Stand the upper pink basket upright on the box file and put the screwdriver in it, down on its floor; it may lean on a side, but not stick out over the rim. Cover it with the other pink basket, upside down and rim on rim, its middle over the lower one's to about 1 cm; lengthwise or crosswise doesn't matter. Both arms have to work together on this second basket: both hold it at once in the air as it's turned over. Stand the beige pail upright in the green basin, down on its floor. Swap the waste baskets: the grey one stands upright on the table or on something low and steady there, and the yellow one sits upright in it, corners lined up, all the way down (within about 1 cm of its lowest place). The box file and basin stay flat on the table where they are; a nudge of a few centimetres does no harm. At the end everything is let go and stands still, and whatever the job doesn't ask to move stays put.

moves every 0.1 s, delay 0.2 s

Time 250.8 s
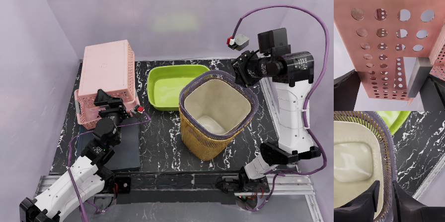C559 R559641371473576559578482559019 L433661370490501599508600500081

R485512502494495503500 L494526494502490501490
R487511502494496503500 L501525499504497499490
R489507502496497503500 L507522502505502497490
R493503500498498503500 L510518504504505498490
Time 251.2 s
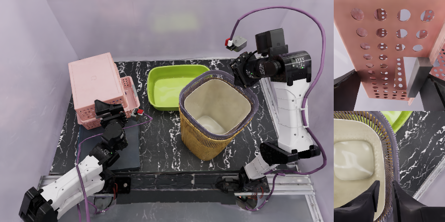C559 R558643371472578556578484561019 L427673366468504595501600496081

R496499497 L511514504503506498490
R498497497 L511504504504507498490
R500497498 L511497504504507497490
R501497498 L511494505504507497490
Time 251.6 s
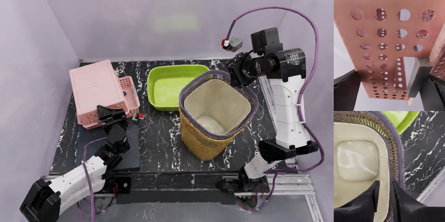C559 R555645372469580552577488563019 L426682366465504594499600495081

R501497499 L511494505503507498490
R501497499 L511494505503507498490
R501497500 L511494505503507498490
R501498500 L511495504503506498490
